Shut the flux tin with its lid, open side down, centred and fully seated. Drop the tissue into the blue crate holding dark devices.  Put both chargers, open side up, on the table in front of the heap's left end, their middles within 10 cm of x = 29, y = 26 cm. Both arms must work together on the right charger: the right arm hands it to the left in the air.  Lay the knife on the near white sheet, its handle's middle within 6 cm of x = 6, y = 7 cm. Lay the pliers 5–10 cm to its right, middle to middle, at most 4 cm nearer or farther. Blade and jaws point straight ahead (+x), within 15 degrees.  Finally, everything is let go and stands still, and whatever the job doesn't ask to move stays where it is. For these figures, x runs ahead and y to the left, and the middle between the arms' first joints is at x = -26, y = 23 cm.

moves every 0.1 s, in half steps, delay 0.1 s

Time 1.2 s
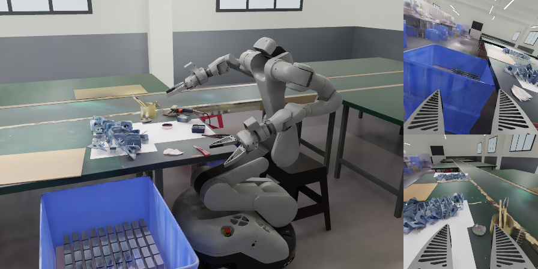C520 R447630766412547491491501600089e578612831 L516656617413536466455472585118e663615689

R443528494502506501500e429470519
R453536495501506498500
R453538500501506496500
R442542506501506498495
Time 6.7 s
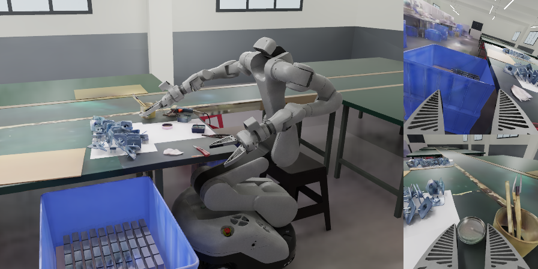C520 R419656772416554503503500600064e549613831 L516656617413536466455472585118e663615689

R504506500
R504506500
R503504499
hold
hold
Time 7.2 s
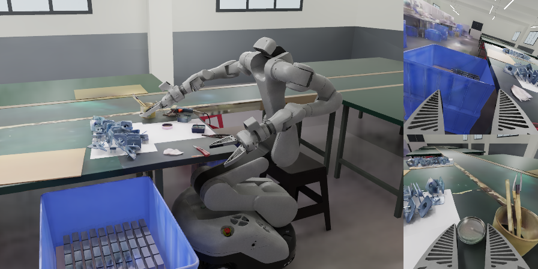C520 R419656772416554503504501600064e549613831 L516656617413536466455472585118e663615689

hold
R507484488497498501490 L490488511496508505500
R513470475495494502490 L479476522492514510500
R525442450490490505490 L463456542487526519491e531496428
R535424428483486506490 L449440558482536525491e531508405
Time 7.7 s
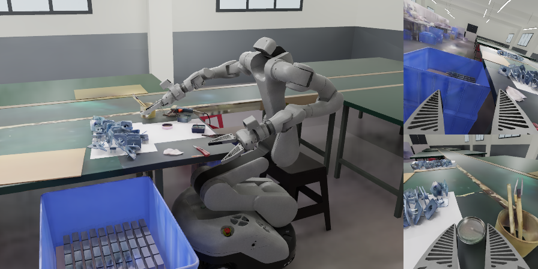C520 R421651768415553499501503600064e550614831 L513652620409530471463473589116e664615686

R539420416478482509490 L442434570477544528490
R542428415475480510490e542506503 L440430570476544530495
R545442414470476512490e566514501 L439430567478542530491
R547456413467472515490 L439430567480542531494
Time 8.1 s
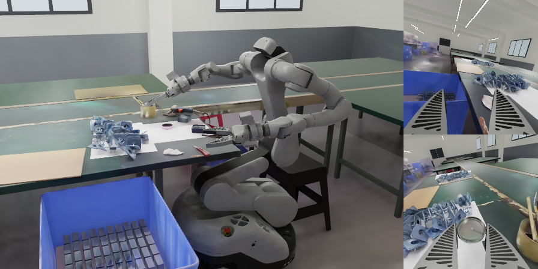C520 R429636751413546479486519597064e556616830 L502640633401510496494483598102e666621669

R543460418464470517490 L436434568478542530493
R542462420462470516490 L437440566478542530500
R542462420460472515490 L438444571477542532494
R541460419460472517490 L438448571477542532500
